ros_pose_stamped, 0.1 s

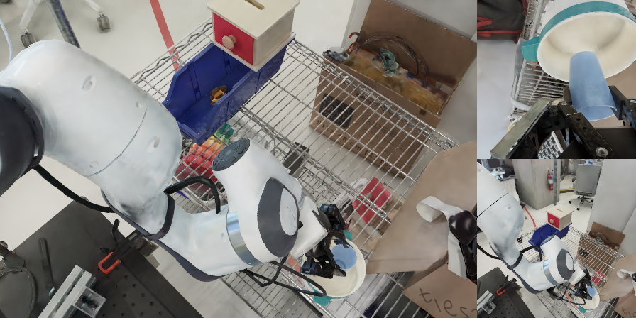R 595 -182 108, 27 -59 -76, 91 42 0, 47. Camera 285 -218 925, 34 35 -87, 71 -70 0
pose: {position: {x: 0.5950, y: -0.1817, z: 0.1076}, orientation: {x: 0.507, y: 0.790, z: -0.186, w: 0.291}}
gripper: {position: 0.0473}

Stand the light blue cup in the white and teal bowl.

pose: {position: {x: 0.5963, y: -0.1778, z: 0.0988}, orientation: {x: 0.507, y: 0.794, z: -0.174, w: 0.288}}
gripper: {position: 0.0074}
